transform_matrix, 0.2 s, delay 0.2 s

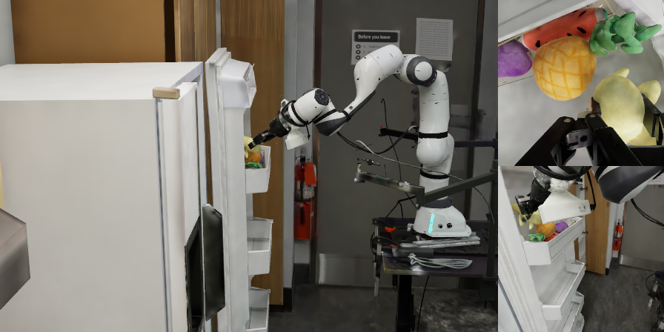R 693 131 502, 73 -32 -60, 42 91 2, 43. Camera 406 2932 1142, 11 -96 -25, -99 -11 0
matrix: -0.537 0.416 0.734 0.693 0.266 0.909 -0.321 0.131 -0.801 0.023 -0.599 0.502; gripper: 0.043

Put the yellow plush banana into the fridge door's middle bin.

matrix: -0.529 0.405 0.746 0.681 0.254 0.914 -0.316 0.123 -0.810 0.022 -0.586 0.520; gripper: 0.003
